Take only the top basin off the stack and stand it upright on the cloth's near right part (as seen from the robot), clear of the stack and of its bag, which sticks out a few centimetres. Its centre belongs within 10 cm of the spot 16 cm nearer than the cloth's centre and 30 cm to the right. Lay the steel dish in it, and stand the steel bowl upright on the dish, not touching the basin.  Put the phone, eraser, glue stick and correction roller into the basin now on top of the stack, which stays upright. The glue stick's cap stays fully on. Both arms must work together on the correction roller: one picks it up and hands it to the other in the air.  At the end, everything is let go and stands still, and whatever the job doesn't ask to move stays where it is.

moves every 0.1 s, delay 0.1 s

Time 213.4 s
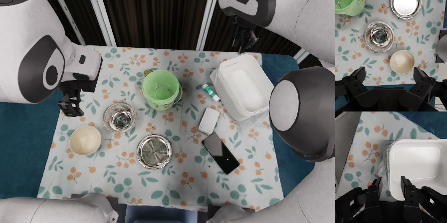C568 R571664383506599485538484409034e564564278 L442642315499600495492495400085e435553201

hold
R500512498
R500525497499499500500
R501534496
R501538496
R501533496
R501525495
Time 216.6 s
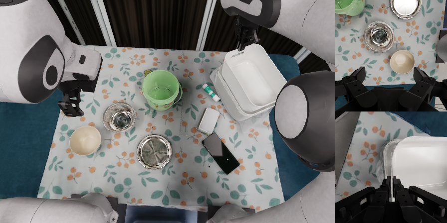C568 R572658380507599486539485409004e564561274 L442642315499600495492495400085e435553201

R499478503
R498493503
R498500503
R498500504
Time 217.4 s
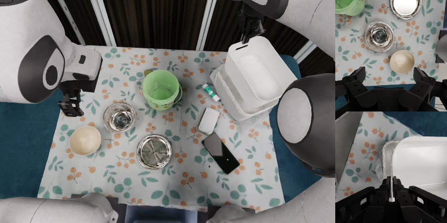C568 R572650380507599485539483409004e564560273 L442642315499600495492495400085e435553201

hold
hold
hold
hold
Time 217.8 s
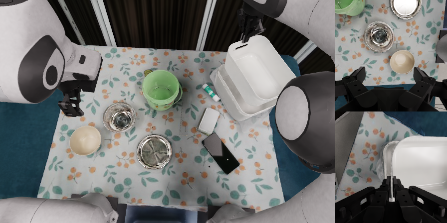C568 R572650381507599485539483409004e564561274 L442642315499600495492495400085e435553201

hold
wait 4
R505499485500502500496
R510500472500504500496
R515500458500506499496
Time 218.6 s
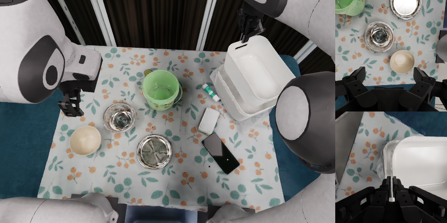C568 R572650381506599484539483409004e564560273 L442642315499600495492495400085e435553201

R518499449500508499496
R519499445502509499496
R513500455503508499496
R512501455503509499496
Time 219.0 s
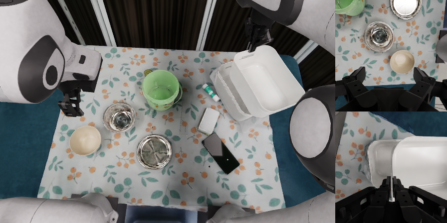C568 R577650369505598482534481408004e565556265 L442642315499600495492495400085e435553201

R512502453503509499496
R514503450503510499496
R512502458503508499496
R512502457504509499496
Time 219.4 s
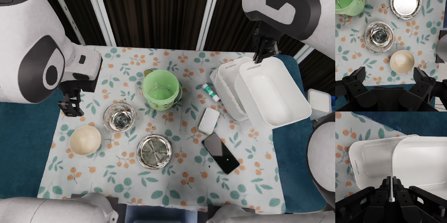C568 R581650358505598481528480406004e565551256 L442642315499600495492495400085e435553201

R513501455504509499496
R514502451504510499496
R511502459503508499496
R512502458504508499496
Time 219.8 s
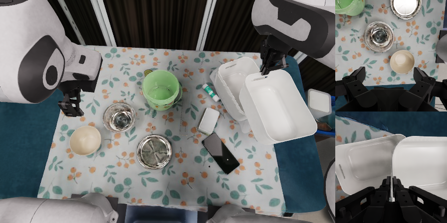C568 R585650346503598480521480404004e565548246 L442642315499600495492495400085e435553201

R512502456504509499496
R515502452504509499496
R512502460504508499496
R513501459504508498496
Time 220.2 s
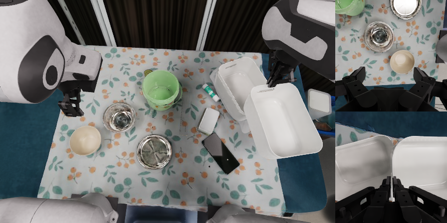C568 R588650334501598480515480403004e565546237 L442642315499600495492495400085e435553201

R513502457504509498496
R515502453503509498496
R513502461503507497496
R514508461503507497496
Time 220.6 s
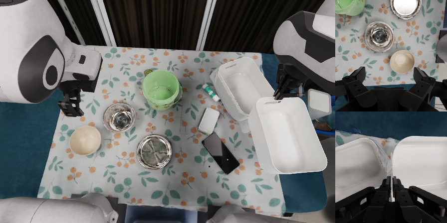C568 R592650323499598480509480402004e564545227 L442642315499600495492495400085e435553201

R515513459503507496496
R517519456503508496496
R514515466503506496496
R510525476504505496496
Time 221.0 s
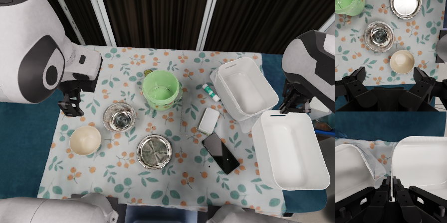C568 R595653312497598480503480402004e563546219 L442642315499600495492495400085e435553201

R506534486504503496496
R505545490503502496496
R504538492502502496496
R505541495501502496496
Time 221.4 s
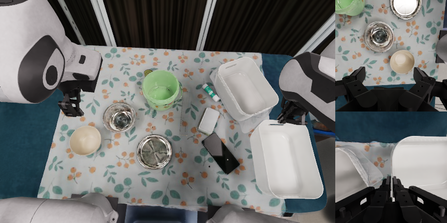C568 R596662308497598482500482402004e563546218 L442642315499600495492495400085e435553201

R506541498501501496496
R506541500501501496496
R506535499501501497496
R506531499501501497496
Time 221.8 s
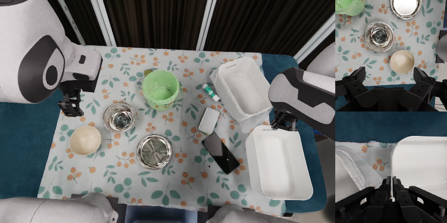C568 R596673307498598482500482402004e564545223 L442642315499600495492495400085e435553201

R506526499501501497496
R505522500501501497496
R505519499501501497496
R504516500501501497496
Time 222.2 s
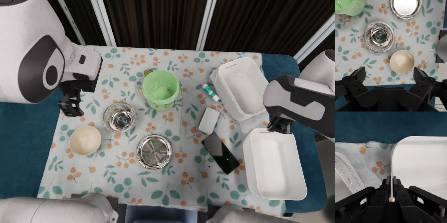C568 R596679307498598482500482402004e566545229 L442642315499600495492495400085e435553201

R504515499501501497496
R504514499502501497496
R504511499502501497496
R504510499502501497496
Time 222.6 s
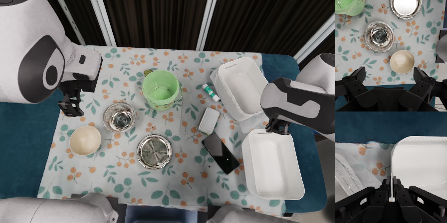C568 R596683307498598482500482402004e567546232 L442642315499600495492495400085e435553201

R504510499501501497496
R504509499501501497496
R503508498501501497496
R503506499501501497496
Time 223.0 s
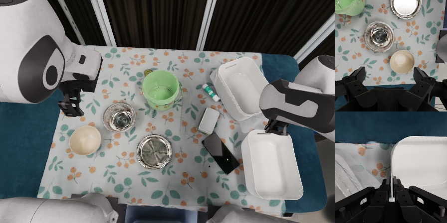C568 R596684307498598482500482402004e567546234 L442642315499600495492495400085e435553201

R503505499502501497496
R503504499502501497522
R503504499502501497522
R503504498501501498520
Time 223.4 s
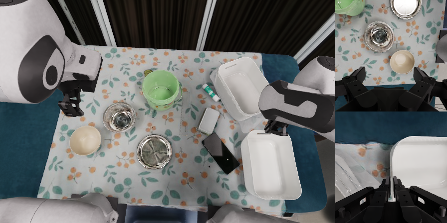C568 R597685307499598482499482402010e567546234 L442642315499600495492495400085e435553201

R501503498501500499512
hold
hold
hold
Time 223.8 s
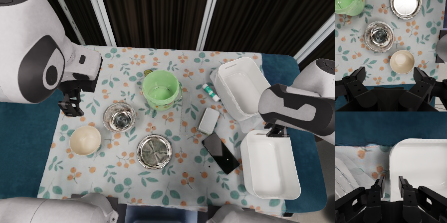C568 R598686307500599483498483401026e567546234 L442642315499600495492495400085e435553201

hold
hold
hold
hold
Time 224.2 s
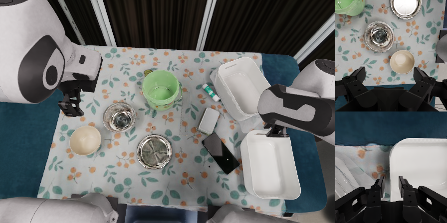C568 R597686307500599483499483401026e567546234 L442642315499600495492495400085e435553201

hold
R495487503 L498500500
R491474505 L496500500
R476475504499498500500 L495500500
R463478503498497500500 L493500500
R453485502498496500500 L492500500
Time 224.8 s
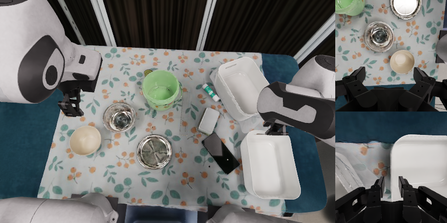C568 R594682308501599484500484401026e566546231 L442642315499600495492495400085e435553201

R461492500498497500500 L493500500
R459497497498498501500 L492500500
R457500495497498502500 L491500500
R452500495497498502500 L489500500
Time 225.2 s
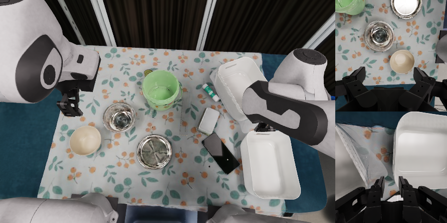C568 R583680310503599483504483402026e564545228 L442642315499600495493495400085e435553201

R460499495497498502500 L490500500
R458499495498498502500 L489500500
R457500495498498502500 L489500500
R451500495497497502500 L488500500
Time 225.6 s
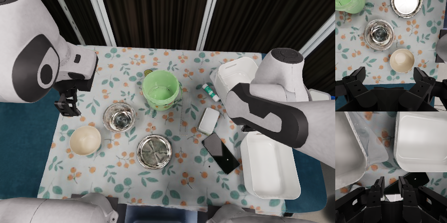C568 R571681310504598482507482402026e562545228 L440642315500600495493495400085e435553201

R460500496497498502500 L490500500
R459500496497498501500 L490500500
R457501496497498501500 L490500500
R452502497496498502500 L489500500
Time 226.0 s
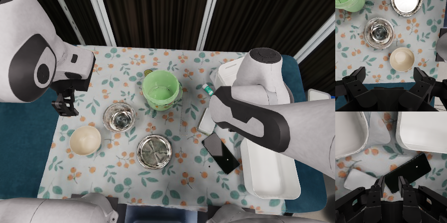C568 R560681310505598482511482402026e561545228 L439642315500600495493495400085e435553201

R460502498496498502500 L490500500
R458503499496498502500 L490500500
R456503501496498502500 L490500500
R449503502496497501500 L490500500
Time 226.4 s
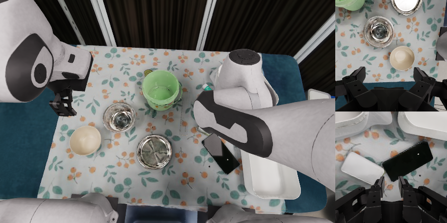C568 R548682309505598482514481403026e559545229 L437642315500600495493495400085e435553201

R457503503496498501500 L491500500
R455503503495498501500 L491500500
R453504503495498502500 L491500500
R448504502495497502500 L491500500
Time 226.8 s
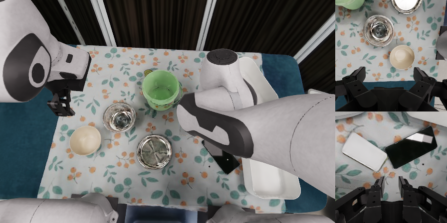C568 R537683310507598482518481403026e557546232 L436642315500600495493495400085e435553201

R457503501495498502500 L491500500
R455504501495498502500 L492500500
R453504501494498501500 L493500500
R448504501494497501500 L494500500
